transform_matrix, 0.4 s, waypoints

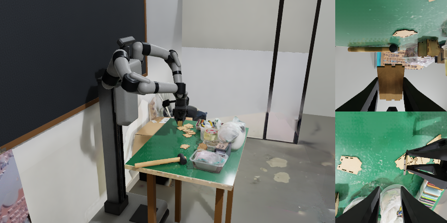R 362 -20 181, -7 28 -96, -23 93 29, 26. L 339 43 107, 25 -82 -51, 96 30 -1, 30. Camera 873 -1652 832, -32 88 -34, 94 34 0
right matrix: -0.969 -0.235 -0.074 0.362 -0.246 0.927 0.284 -0.020 0.002 0.294 -0.956 0.181; gripper: 0.026
left matrix: -0.161 0.955 0.249 0.339 0.486 0.296 -0.822 0.043 -0.859 -0.011 -0.512 0.107; gripper: 0.030

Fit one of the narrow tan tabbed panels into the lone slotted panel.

right matrix: -0.971 -0.228 -0.074 0.362 -0.240 0.926 0.291 -0.017 0.002 0.300 -0.954 0.178
left matrix: -0.126 0.961 0.245 0.346 0.417 0.275 -0.866 0.031 -0.900 -0.007 -0.436 0.114; gripper: 0.019
